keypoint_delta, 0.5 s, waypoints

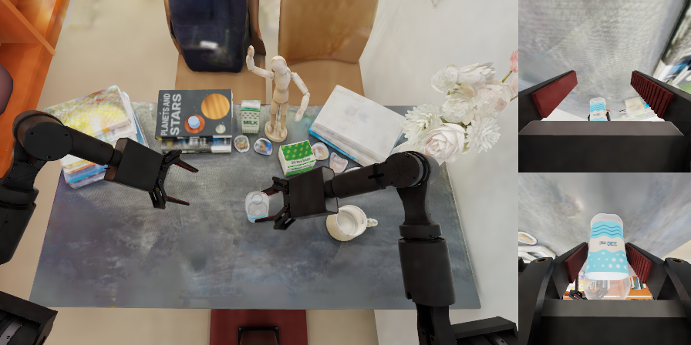R 8 686 144, -64 77 -1, 1 -1 -100, 59. L -180 705 204, 53 85 -4, 20 -8 98, 85. Camera 764, 1 94 33, 100 -1 0

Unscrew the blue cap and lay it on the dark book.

R498496502499498461498499541 L365507376529468514568452500
